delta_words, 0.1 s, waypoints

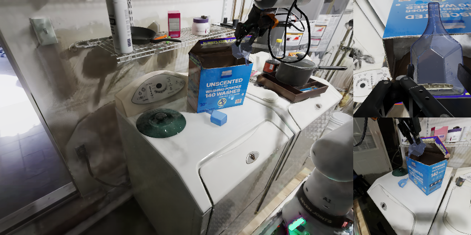R 300 205 858, -12 90 43, -95 2 -30, 62. Camera 555, 1 58 81, 100 -1 0

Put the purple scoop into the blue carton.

R left 19 up 28 away 57 tipnear 1 tipleft 1 close 40
